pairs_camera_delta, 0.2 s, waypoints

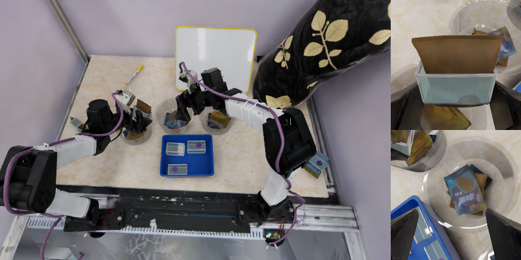R -48 -77 872, -78 2 62, 50 -57 65, 86. L -212 -57 892, 60 -46 65, 79 48 -38, 74. Camera 864, 0 -49 -87

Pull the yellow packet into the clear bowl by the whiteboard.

R: position x=-15 y=+5 z=-32 rotation rx=-14.8 ry=-0.5 rz=+16.6 grip=+1 | L: position x=+6 y=-7 z=-12 rotation rx=+18.8 ry=-5.1 rz=+15.7 grip=-41
